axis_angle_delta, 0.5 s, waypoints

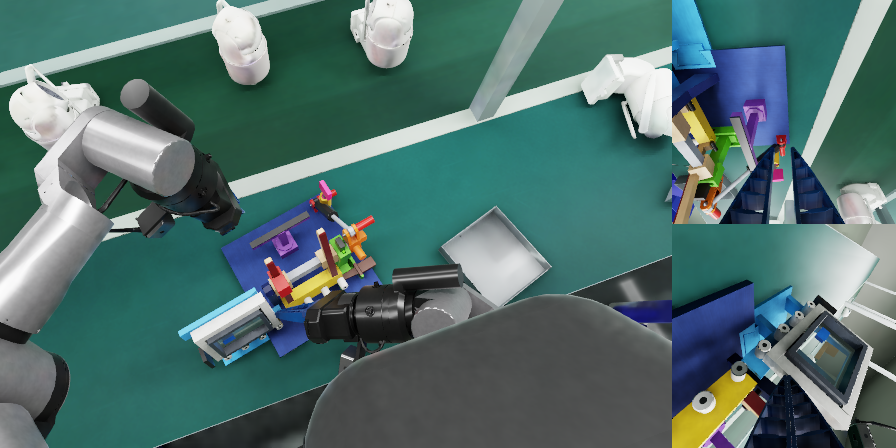R 283 71 94, 33 82 -47, -31 57 76, 0. L 466 86 166, 5 -22 -97, 98 18 1, 16. Camera 144 23 878, 31 -11 -94, -33 -95 0

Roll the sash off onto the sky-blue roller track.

right position: -0.1 0.8 0.1; rotation: 1.00 0.01 0.03 0.2
left position: 0.0 0.0 0.0; rotation: -0.72 -0.27 0.63 0.1; gripper: 1.5
